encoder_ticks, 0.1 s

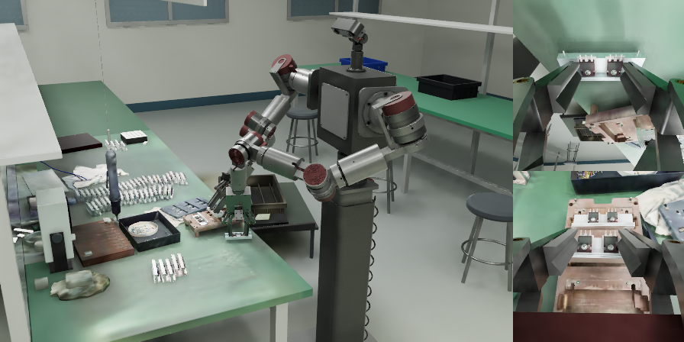R joints 144 -99 -124 -78 -2 91 45, 476 -51 79, 67 13 -73, 14 -99 -4, 44. L joints 24 95 -45 -47 -59 86 -128, 426 82 32, -10 -34 -93, 96 -27 0, 44. Camera 930 1679 871, -32 -88 -34, -94 34 0
3684,925,637,1158,2025,3088,2564,44,2319,3130,1541,1513,1375,3029,594,44

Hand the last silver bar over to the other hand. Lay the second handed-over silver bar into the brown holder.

3684,925,636,1158,2026,3088,2565,30,2319,3130,1542,1513,1374,3029,594,57
